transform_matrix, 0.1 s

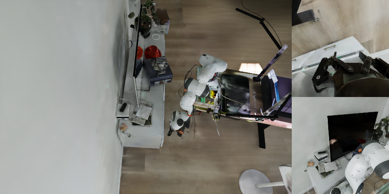R 236 503 352, 20 -5 -98, 21 98 -1, 88. Camera 308 1256 2320, 13 -49 -87, -97 -25 0
matrix: -0.958 0.208 0.199 0.236 0.201 0.978 -0.054 0.503 -0.206 -0.012 -0.978 0.352; gripper: 0.088

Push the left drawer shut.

matrix: -0.964 0.199 0.175 0.222 0.190 0.980 -0.063 0.495 -0.184 -0.027 -0.983 0.360
